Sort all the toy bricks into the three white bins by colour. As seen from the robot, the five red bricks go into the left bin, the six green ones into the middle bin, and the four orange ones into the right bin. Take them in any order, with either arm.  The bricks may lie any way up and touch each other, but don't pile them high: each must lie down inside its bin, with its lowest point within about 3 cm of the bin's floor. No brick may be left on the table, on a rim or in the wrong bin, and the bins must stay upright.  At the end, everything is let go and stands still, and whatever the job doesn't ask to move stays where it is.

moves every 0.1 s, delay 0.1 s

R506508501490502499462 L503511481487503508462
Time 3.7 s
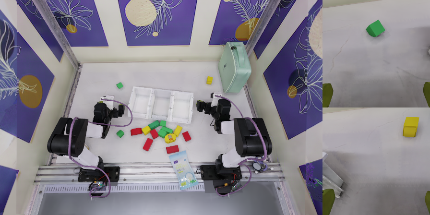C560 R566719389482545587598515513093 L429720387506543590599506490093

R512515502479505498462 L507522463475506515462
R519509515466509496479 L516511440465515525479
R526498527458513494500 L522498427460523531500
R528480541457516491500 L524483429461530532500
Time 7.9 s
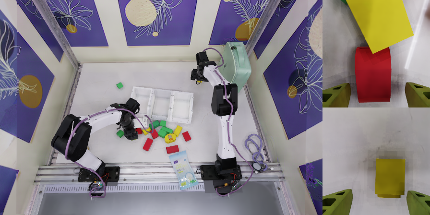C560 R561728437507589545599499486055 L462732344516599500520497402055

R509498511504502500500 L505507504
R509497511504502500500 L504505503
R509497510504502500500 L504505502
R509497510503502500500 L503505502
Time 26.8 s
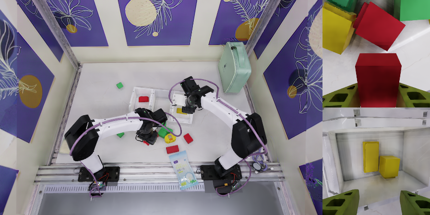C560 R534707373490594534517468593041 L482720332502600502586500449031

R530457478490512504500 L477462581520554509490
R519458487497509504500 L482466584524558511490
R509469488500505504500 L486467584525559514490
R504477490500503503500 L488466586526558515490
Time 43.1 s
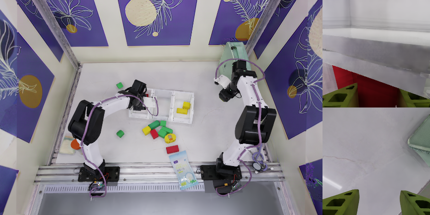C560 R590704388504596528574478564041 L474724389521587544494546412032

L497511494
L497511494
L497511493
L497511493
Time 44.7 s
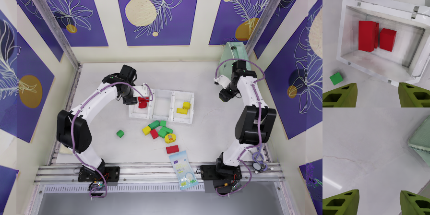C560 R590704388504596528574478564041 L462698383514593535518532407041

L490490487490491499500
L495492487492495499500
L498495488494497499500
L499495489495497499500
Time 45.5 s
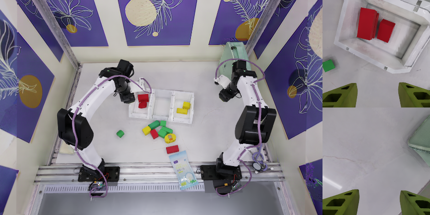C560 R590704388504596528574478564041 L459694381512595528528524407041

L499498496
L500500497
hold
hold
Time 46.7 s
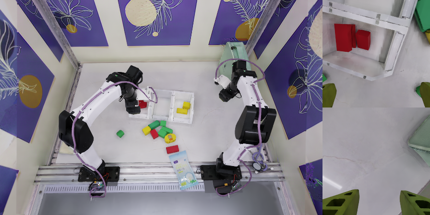C560 R590704388504596528574478564041 L467696371511597523513521403086

L538516444496548518500
L537511449497549517500
L536513450496549516500
L538511451496550514500
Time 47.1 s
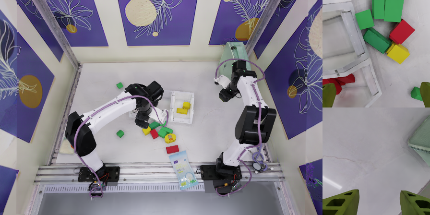C560 R590704388504596528574478564041 L486700350508599512458515411086

L540510448496550512500
L542511446495551511500
L544514447495547508500
L545518449495544506500
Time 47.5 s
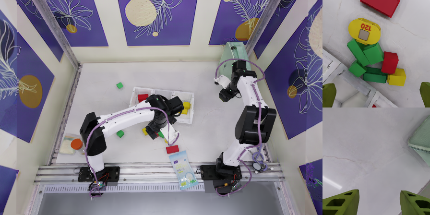C560 R590704388504596528574478564041 L502703334504600506419507442086

L534527464496535504500
L524534478497528504500
L510534491498518504500
L504532497498511503500
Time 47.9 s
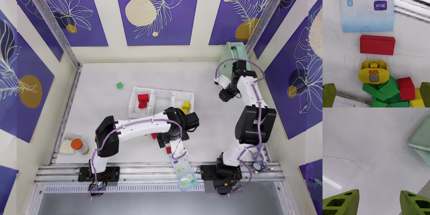C560 R590704388504596528574478564041 L513710323501600501404501471086

L500523498499506502500
L498517497499505502500
L498512497499504502500
L498511497499504502500
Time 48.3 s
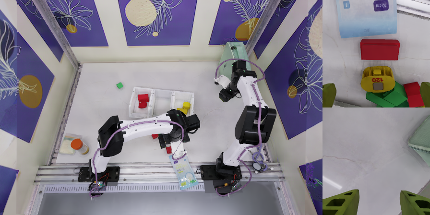C560 R590704388504596528574478564041 L515714323500600500403500475086

L497511497499503503500
L497511496499503503500
L497510497499503502500
L497507498
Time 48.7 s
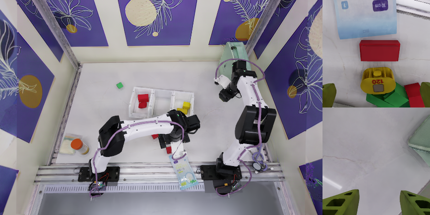C560 R590704388504596528574478564041 L514716323499600500403499477086

L499503499
hold
hold
hold
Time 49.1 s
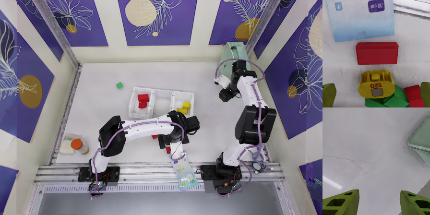C560 R590704388504596528574478564041 L514717322499600499402499478086

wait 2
L503507500495500497500
L508514501490500494500
L508528501486501493500
L507538504484500493500
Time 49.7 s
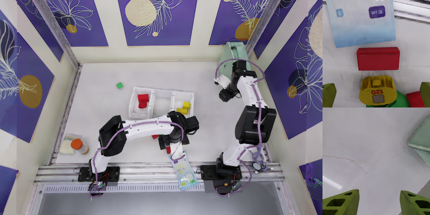C560 R590704388504596528574478564041 L515719321501600494402500479086

L503541502489500496500
L503536498494500498500
L504523495498501499500
L504513495499501499500
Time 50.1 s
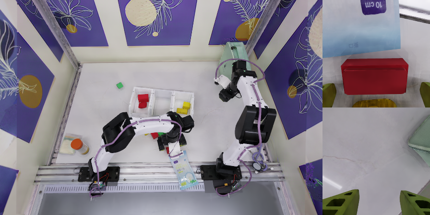C560 R590704388504596528574478564041 L513731322502599483403498478086

L504507495
L502504495
L502503495
L501502496
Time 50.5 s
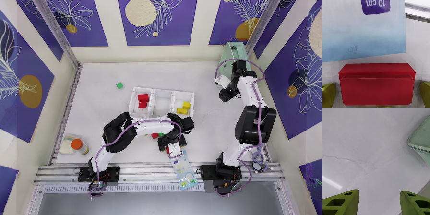C560 R590704388504596528574478564041 L514734322503599483402499478086

L501502496
L501502496
L501502496499501501464
L500503497499500501464
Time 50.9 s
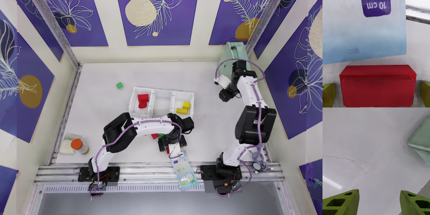C560 R590704388504596528574478564041 L514734322503598483402499478078

L500501499500500501480
L500501499500500500487
L495478499500500501487
L491455499500499502487
L482437512502493503490
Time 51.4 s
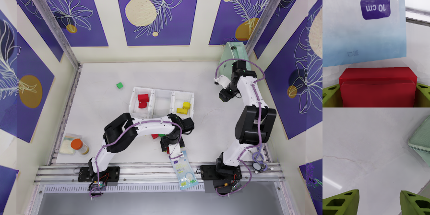C560 R590704388504596528574478564041 L513734321502598482402498479063

L476422525504488503490
L465423545508477502490
L453431562511468503490
L444444570512461505490
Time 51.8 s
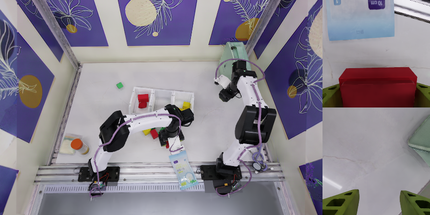C560 R590704388504596528574478564041 L511719328503599484405498469063

L442452569512457506490
L444454566513456505490
L445452565513455504490
L445457566513455504490
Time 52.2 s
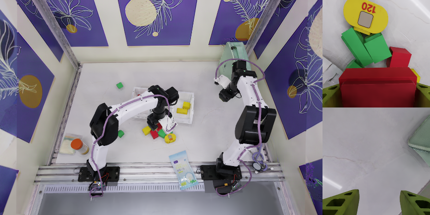C560 R590704388504596528574478564041 L496712349503600492426497433063

L444463567512455504490
L446469568512458503490
L449473570511460501490
L463496561510468501490
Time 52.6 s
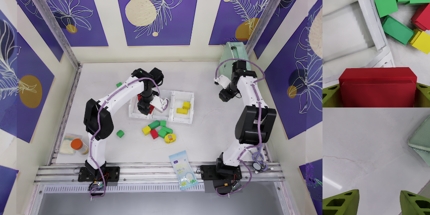C560 R590704388504596528574478564041 L483702371505600504460506409063

L474516550509474501490
L484525528506482503490
L490525516504488503490
L492513512504492502490
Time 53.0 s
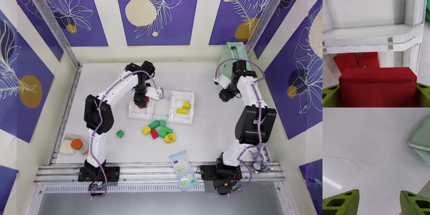C560 R590704388504596528574478564041 L476708382504600507482508402063

L493503512505494502490
L494497513506495502490
L494497511506495502490
L493497511505495502490
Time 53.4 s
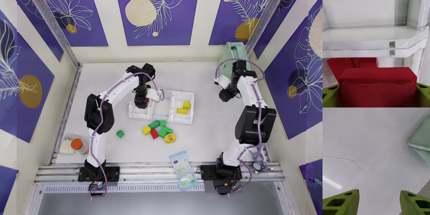C560 R590704388504596528574478564041 L476710382503600507484507402063

L492497510505496503490
L494496508504497502490
L495496506503498502490
L497497504
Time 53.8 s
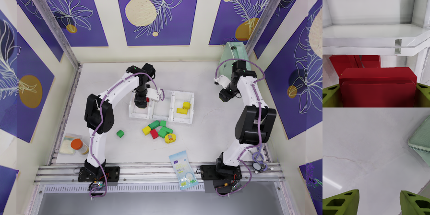C560 R590704388504596528574478564041 L475711384502600509486510401063

L497497503
L499497502
L500497502
L500497501
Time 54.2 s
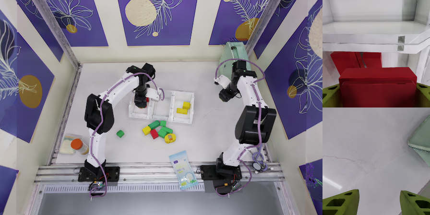C560 R590704388504596528574478564041 L474711384500599510487510401063

L500497501
L501497501
L501497501
L501497501
L501497502
L501497502
L501498501
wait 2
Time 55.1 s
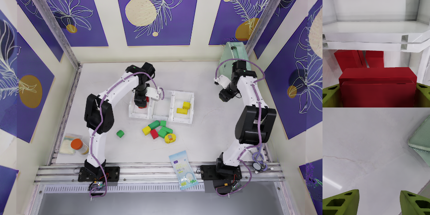C560 R590704388504596528574478564041 L474710385501599512487512401063

hold
L499509506502500499490
L499518512504500498490
L498530510503500498490
L498539504500500500490
L498534498498501501490
L499527495497502501490
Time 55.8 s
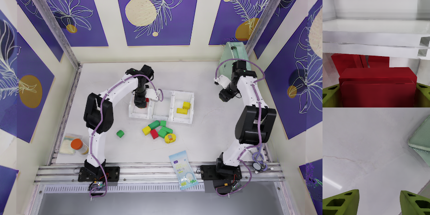C560 R590704388504596528574478564040 L473716387502599514489514402063

L499522495497502501516
L499520494496502502516
L499518494496502502512
L499517494496502502500
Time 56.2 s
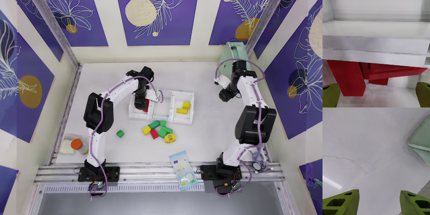C560 R590704388504596528574478564040 L473718388502599515489515402077

L497494489497502501500
L495471484497501501500
L499458480498499500500
L503448477500496498500
